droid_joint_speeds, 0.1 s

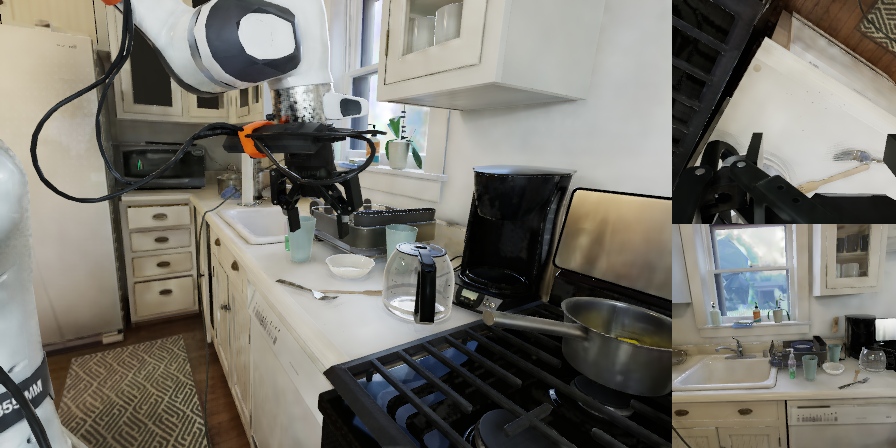R joints -10 -33 -16 -158 -10 137 -16, 364 -168 207, 18 -5 -98, 2 100 -5, 88. Camera -89 -449 344, 85 47 -22, 49 -87 4

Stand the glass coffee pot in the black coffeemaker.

[0.32, 0.36, -0.60, 0.29, 0.33, 0.19, -0.92, 0.01]
